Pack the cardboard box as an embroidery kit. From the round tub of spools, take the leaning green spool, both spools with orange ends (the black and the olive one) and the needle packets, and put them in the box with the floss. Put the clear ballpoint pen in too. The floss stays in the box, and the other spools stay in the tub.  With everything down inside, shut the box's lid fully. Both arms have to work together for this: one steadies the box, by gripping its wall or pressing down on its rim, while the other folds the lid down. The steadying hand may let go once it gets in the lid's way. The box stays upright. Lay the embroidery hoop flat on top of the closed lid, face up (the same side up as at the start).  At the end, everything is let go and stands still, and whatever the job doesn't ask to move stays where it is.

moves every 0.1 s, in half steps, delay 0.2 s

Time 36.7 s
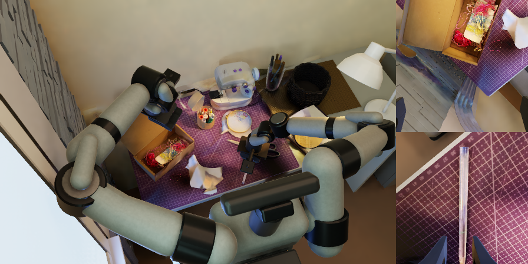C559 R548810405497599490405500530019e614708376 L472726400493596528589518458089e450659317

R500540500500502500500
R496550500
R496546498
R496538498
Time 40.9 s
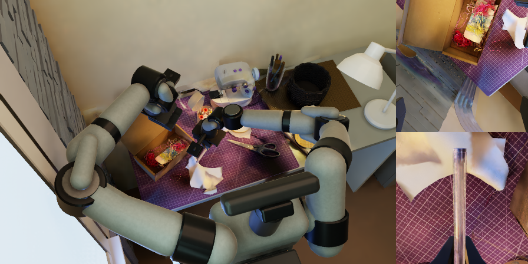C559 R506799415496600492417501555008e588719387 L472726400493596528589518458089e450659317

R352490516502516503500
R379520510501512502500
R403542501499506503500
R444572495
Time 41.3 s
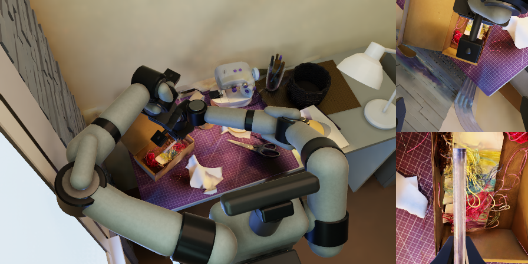C559 R479797420494600493427500568008e564723387 L472726400493596528589518458089e450659317

R473592497502502503500
R491578496
R490552494
R483516498502498503510
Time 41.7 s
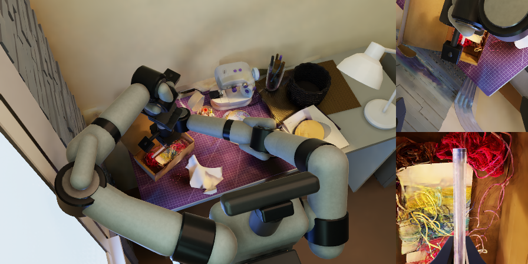C559 R471811420495600493429501571008e548727383 L472726400493596528589518458089e450659317

R482500497502498503510
R488498500502498503508
R493498504
R495500503
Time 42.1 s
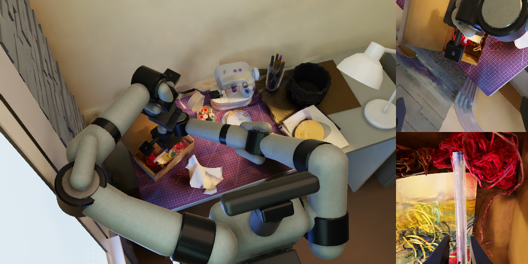C559 R471816420494600492429502571016e546729381 L472726400493596528589518458089e450659317

R495500503
R495500503
hold
hold
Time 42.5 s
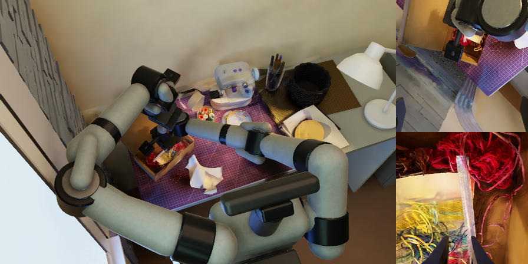C559 R470816420494600493429501570017e546729381 L472726400493596528589518458089e450659317

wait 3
R500482500
R503466501
R511436507499512503500
R531420517498526504500
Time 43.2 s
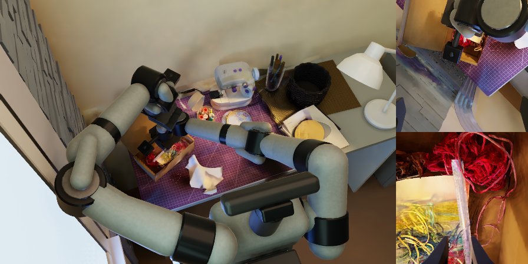C559 R468812420491599494428498570017e548729382 L472726400493596528589518458089e450659317

R557428534496544509507
R574442543494558513507
R577466545492564514505
R570480540493566516500
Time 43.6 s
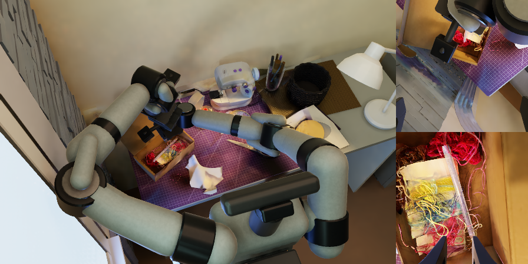C559 R473798423483598495446495584020e558727385 L472726400493596528589518458089e450659317

R557488527494564517500
R551492524494564517500
R550498522491564517500
R548500518492564518500
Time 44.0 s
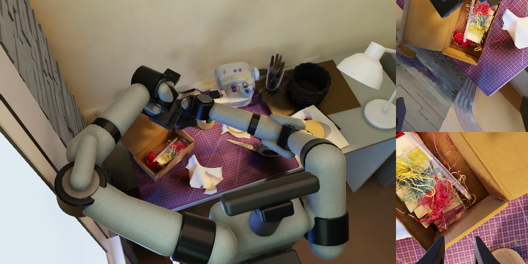C559 R486791434468595505497493600023e570735384 L472726400493596528589518458089e450659317

R545502518492564518500
R544504516490562519500
R542504517490562519500
R544502521493562520500
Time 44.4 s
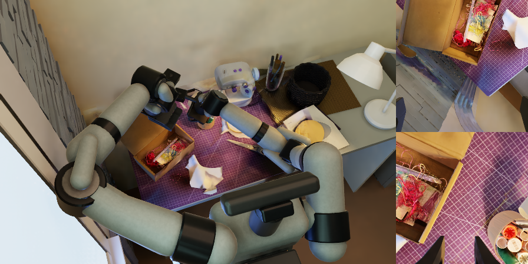C559 R495789440462591517538498592023e572746378 L472726400493596528589518458089e450659317

R553510527493562520500
R558520531493560520500
R550538526494550517500
R537552520495540515500
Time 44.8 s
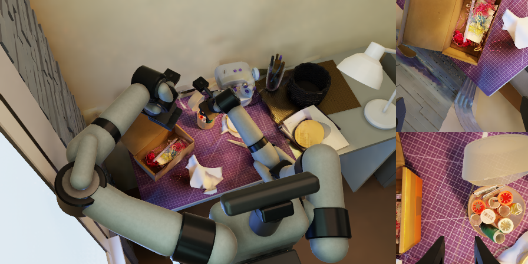C559 R507790448461586532575509566023e565759367 L472726400493596528589518458089e450659317

R516548507496524509500
R499540498496510505500
R491518496
R497504499
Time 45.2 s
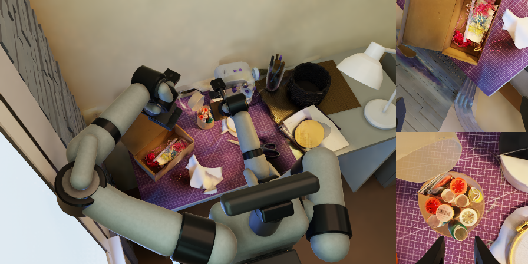C559 R515799452464584540588517545023e555763359 L472726400493596528589518458089e450659317

hold
R499496503
R499496503
hold
R499502503500504504500
R501508502499508510500
R500520500495512515500
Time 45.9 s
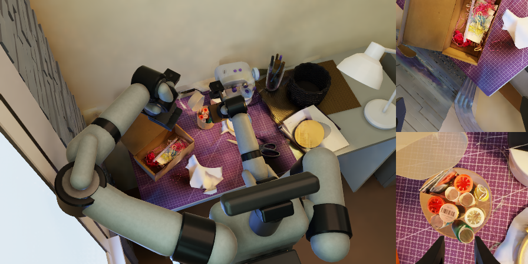C559 R514800452463584540588518544023e553764357 L472726400493596528589518458089e450659317

R499528498493514516500
R494526497494510513500
R487524494494506510500
R491518496499502505500
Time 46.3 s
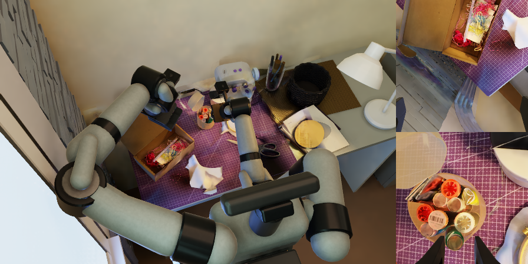C559 R515803453460582541590526536023e550764356 L472726400493596528589518458089e450659317

R493512495
R495508496
R494504497
R494502497498500501485
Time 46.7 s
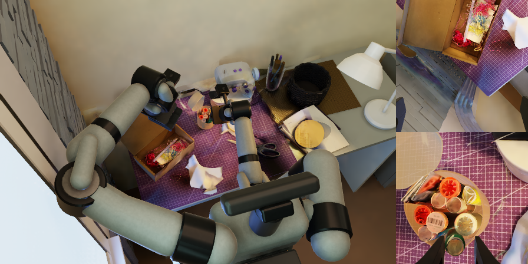C559 R515806453458581542590529534023e548764354 L472726400493596528589518458089e450659317

R494502497498500501485
R496502498498500501493
R496502498
hold
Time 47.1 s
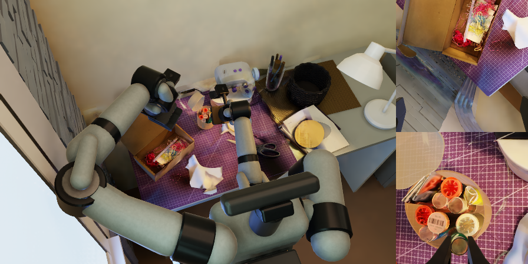C559 R514806453458581541589529534012e548764354 L472726400493596528589518458089e450659317

hold
R502494499500500500504
R503488501
R506476503
R507466505
R507466508
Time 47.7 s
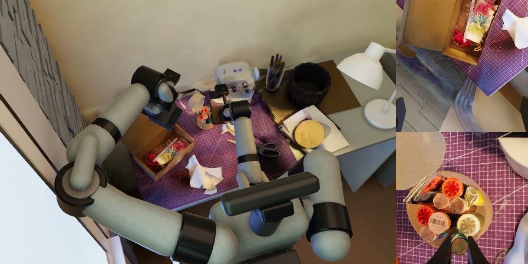C559 R514805453458581541590530533012e548763355 L472726400493596528589518458089e450659317

R502474503
R499488498
R497494499
R496496500
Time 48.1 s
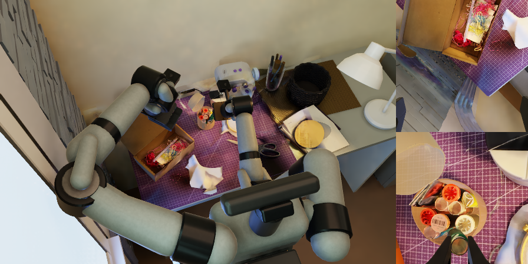C559 R516800454459581542590529533012e549763356 L472726400493596528589518458089e450659317

R496496500
R496496500
R496498498
hold
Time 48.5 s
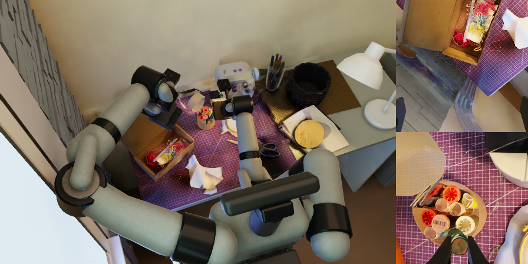C559 R516800454459581542590529533012e549763356 L472726400493596528589518458089e450659317

hold
hold
hold
hold
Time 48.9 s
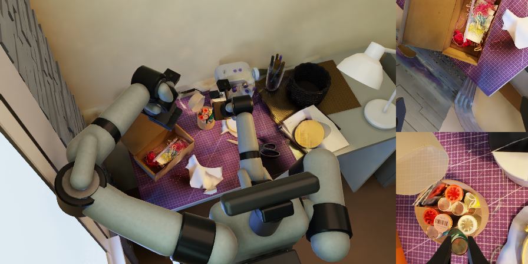C559 R516800454458581541590529533012e549763356 L472726400493596528589518458089e450659317

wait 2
R498484501
R498468501
R490440503501498502500
R485422502501496502500
R453430483502492508500
R425444467505488513500
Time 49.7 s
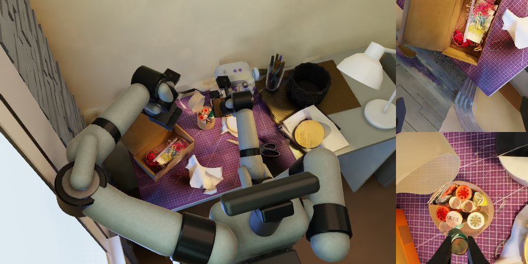C559 R514793453457581540589530534012e549762358 L472726400493596528589518458089e450659317

R405480444498480517500
R404500438495476515500
R402514439492476509500
R398524439488476507500
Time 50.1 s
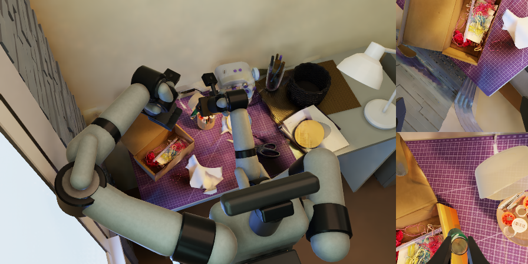C559 R495782443442574534579539547012e546761356 L472726400493596528589518458089e450659317

R399534441479480500500e466478506
R399540445475484493500e451466512
R407550452480492489500
R410556457484498488500
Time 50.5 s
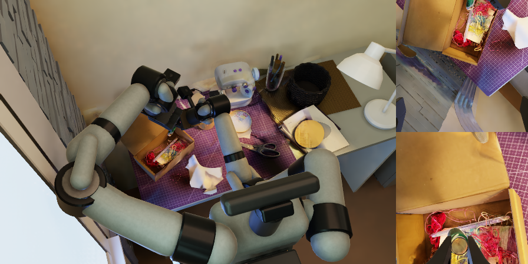C559 R477790431438577516571547552012e541759355 L472726400493596528589518458089e450659317

R442572471491502492500
R470580485495502496500
R501566502499504494500
R504548500e516506512
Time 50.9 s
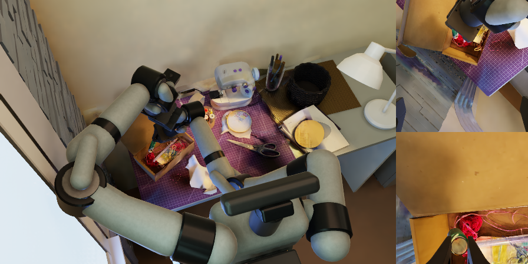C559 R460801423440580505571550550012e532753355 L472726400493596528589518458089e450659317

R505520509502502496514e516506512
R509508511505502497509
R509504508502502496505
R507504508
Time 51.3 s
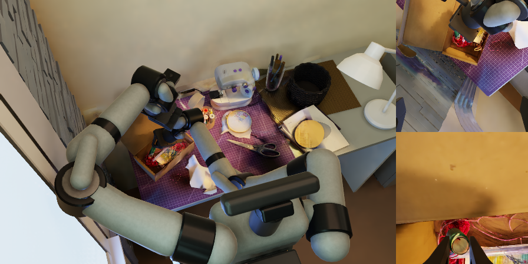C559 R460809422441581504572549549021e534754357 L472726400493596528589518458089e450659317

R505502504
R505502504
R504502502
hold
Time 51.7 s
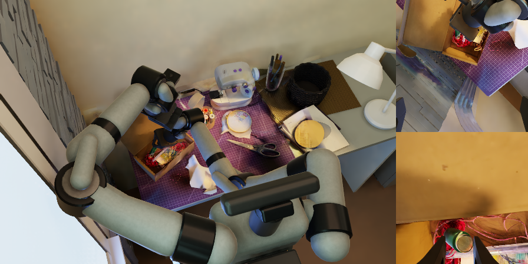C559 R461809422442581505572548549021e534754357 L472726400493596528589518458089e450659317

hold
hold
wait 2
R507482500
R516462500
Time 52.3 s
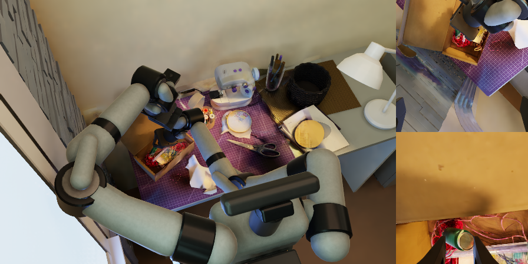C559 R461809423443582505573548549021e534754357 L472726400493596528589518458089e450659317

R538434506505496497500
R558420512509494495500
R588432532514486487479
R605444550519478482479
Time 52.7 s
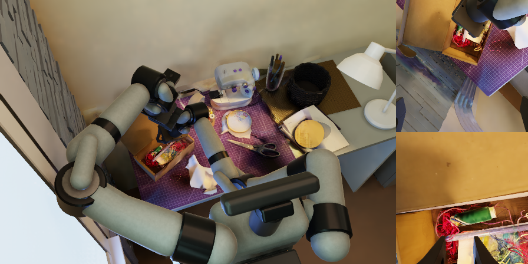C559 R469798425445583508574544551021e540755359 L472726400493596528589518458089e450659317

R638466575530472469492e655474607
R658478593538470462500e660448604
R641494591534472467500
R618506584526474473500
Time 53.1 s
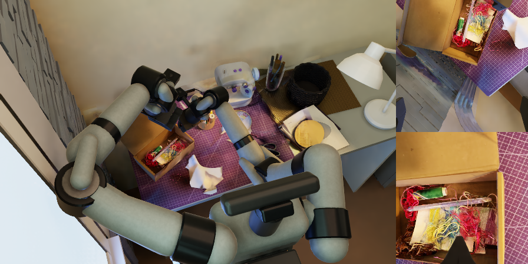C559 R492790437458590515569520569000e560751372 L472726400493596528589518458089e450659317

R592532574517484481500
R569550566511492487500
R525552534503494494500
R494540510e487482510
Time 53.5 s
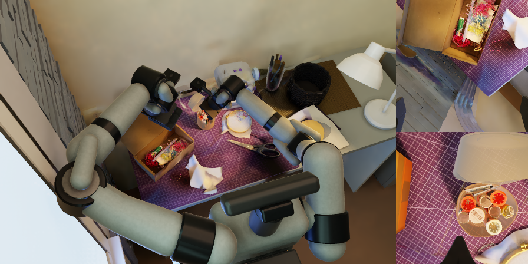C559 R510796452469592524561500579000e578739383 L472726400493596528589518458089e450659317

R485516502
R485500497
R491496496
R490498494
